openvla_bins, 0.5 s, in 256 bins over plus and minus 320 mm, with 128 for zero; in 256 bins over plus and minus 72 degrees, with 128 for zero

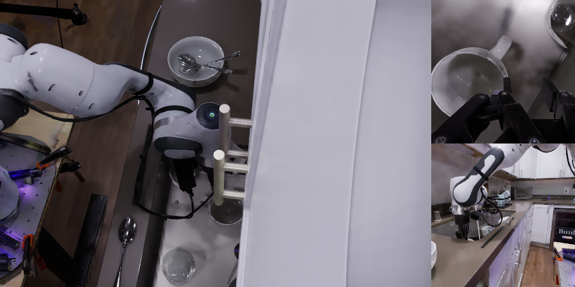R -6 103 1321, 0 48 88, -26 -85 46, 40. Camera 1135, 0 -48 -87

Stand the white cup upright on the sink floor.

132 138 140 128 128 128 115
